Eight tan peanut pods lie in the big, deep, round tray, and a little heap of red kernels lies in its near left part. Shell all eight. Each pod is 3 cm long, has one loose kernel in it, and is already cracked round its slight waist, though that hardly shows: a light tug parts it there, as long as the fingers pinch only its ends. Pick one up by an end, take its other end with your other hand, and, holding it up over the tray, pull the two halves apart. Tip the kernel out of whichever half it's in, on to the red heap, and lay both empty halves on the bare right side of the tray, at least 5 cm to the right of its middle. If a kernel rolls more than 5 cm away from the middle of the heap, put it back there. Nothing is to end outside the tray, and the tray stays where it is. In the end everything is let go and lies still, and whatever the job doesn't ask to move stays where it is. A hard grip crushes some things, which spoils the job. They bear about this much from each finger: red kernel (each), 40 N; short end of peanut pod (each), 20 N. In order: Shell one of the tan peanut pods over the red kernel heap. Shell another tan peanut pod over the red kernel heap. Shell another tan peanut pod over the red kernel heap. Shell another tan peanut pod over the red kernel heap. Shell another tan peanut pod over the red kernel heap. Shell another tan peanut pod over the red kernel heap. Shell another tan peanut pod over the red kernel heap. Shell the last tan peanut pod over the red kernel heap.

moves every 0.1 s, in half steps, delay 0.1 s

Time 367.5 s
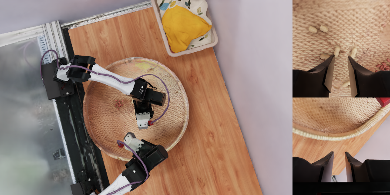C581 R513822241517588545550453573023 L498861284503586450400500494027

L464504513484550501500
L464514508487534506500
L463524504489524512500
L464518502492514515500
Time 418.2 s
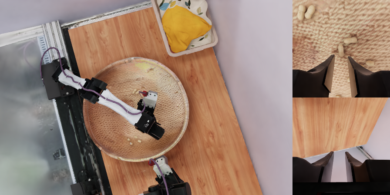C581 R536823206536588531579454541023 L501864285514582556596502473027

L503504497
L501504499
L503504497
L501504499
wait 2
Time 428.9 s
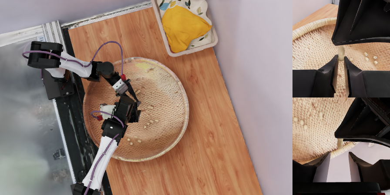C581 R493827285519587545495455589036 L492832289570501429429500430012

R500494497 L500506500
R501496499 L500504500
L500504500
hold
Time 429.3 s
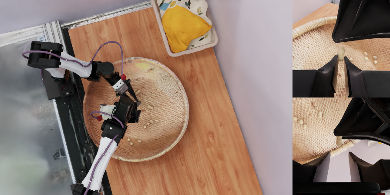C581 R493826285519587546495454589036 L492832289570502429429500430012

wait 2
R501508504
R502514511
R499522511
R496530514
R496534514
R496530517
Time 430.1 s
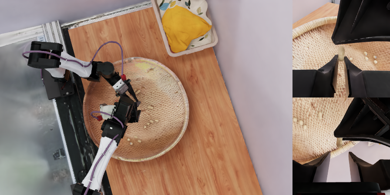C581 R492828285519587546494454589036 L492832289570502429429500430012

R499524517
R501524516
R501526513
R499524511
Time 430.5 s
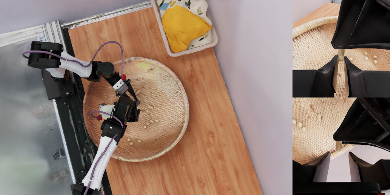C581 R492829286519586547494453588036 L492833289570502429429500430012

R499522511
R499524511
R500524508
R500524508
R501522507
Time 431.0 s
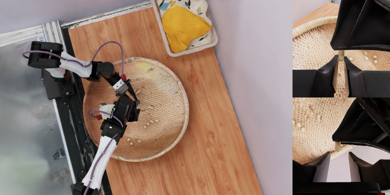C581 R492829287519586547493453588036 L492833289570502429429500430012

R501518504
R501510501
hold
hold
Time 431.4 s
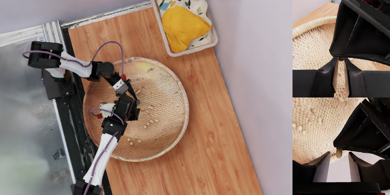C581 R492832288518587546495455589036 L492833289570502429429500430012

hold
R500498500500500500473
R500498500500500500473
R500498500500500500481
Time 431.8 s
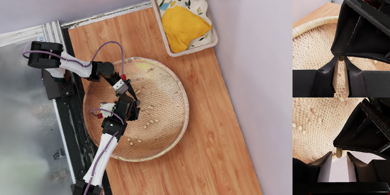C581 R492832288519587546495454589020 L492833289570502429429500430012

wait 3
R499496493496498501500 L499502501
R499494487494496502500 L497506503
R505482482 L494510505
R510470478497498503500 L494514508
R509470471496498504500 L471524512509488510500
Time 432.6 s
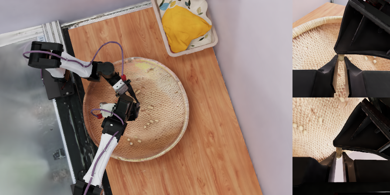C581 R492831287518587545495455589012 L492832289569501428428500431012

R508474464494498508500 L451538517517478522500
R509478450491500511500 L432564523528464537500
R518478433487504512500 L425586527536458546500
R517480423488506516500 L425602527538454555500
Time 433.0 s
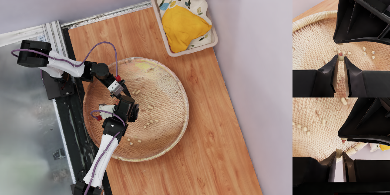C581 R491831284514590542497458591012 L485833290575508435434500425012

R510474424492504521500 L424624535542450565500
R509476425493504525500 L429630544541446570500
R507478430494504527500 L431626548540446572500
R505490437493504528500 L441608548534444569500
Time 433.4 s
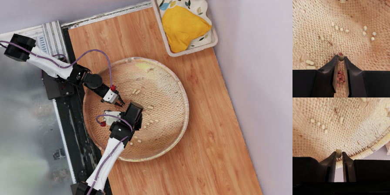C581 R495833274507594533507466594012 L474845290579538452448500415012

R501502441493504531500 L452584543529442563500
R497516449491504532500 L464570538525442561500
R497530454488506535500 L467564535520444562500
R495544464487506536500 L473554532516446560500
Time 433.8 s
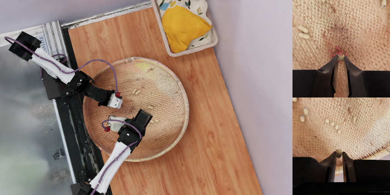C581 R497835265497596528516472595012 L467858292570567477468500405012

R493556468484506539500 L474544528512448559500
R492560473484506539500 L476534521508452554500
R490558477485508540500 L478526520506456551500
R493554483486508539500 L478518517504460547500
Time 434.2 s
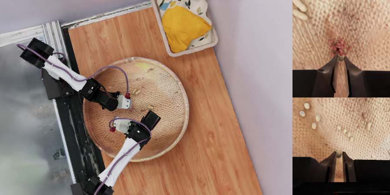C581 R498845261484597520524484596012 L466864294552585494488500401012

R494554487488508538500 L479514519503462546500
R500554494491508532500 L478510514500466543500
R506556500494508527500 L477506513498468542500
R501552499499504520500 L474504513496470541500
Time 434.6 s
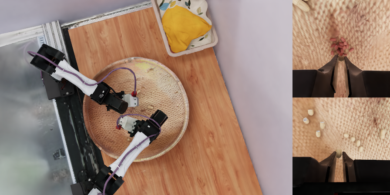C581 R499855260472595513530496595012 L466866294536593503505501400012

R496548496501504516500 L475500511496472541500
R493540495502502511500 L474500510495474539500
R488542489502502511500 L474498507495474539500
R488540489501502510500 L473498508495480542500
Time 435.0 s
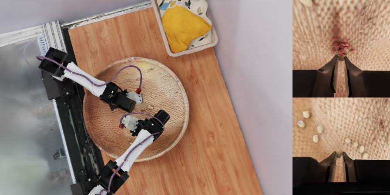C581 R499862261469594512531498595012 L466867295521598504517500401012

R489540488499502511500 L474496507495484545500
R491532490499502511500 L473494508493490546500
R491528490499502511500 L470494508492494548500
R488526487499502511500 L474492504490498549500
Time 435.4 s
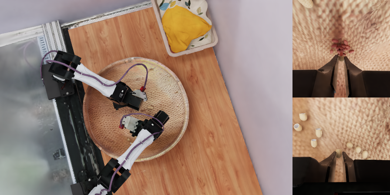C581 R499867260468594512531499595012 L467868295505600501524500403012

R488522487499502511500 L482490500491500550500
R489520488499502511500 L486490496490502549500
R489518488499502511500 L483488496490502549500
R489516488499502511500 L470484503493502541500
